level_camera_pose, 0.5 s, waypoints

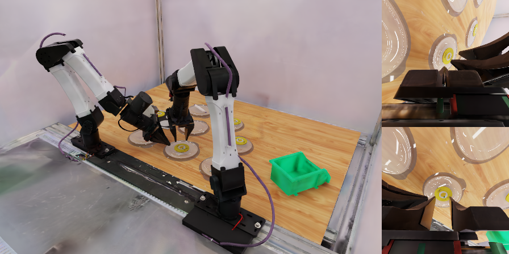R -41 565 940, -8 95 30, 97 1 24, 40. L -93 576 921, 74 64 22, 66 -75 -5, 0. Camera 621, 0 49 87, 100 0 0
R490641485492595530597501524040 L477644480574564522566425495000

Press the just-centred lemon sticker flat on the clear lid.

R490643485492596529597501523013 L476647480573565520567426494000
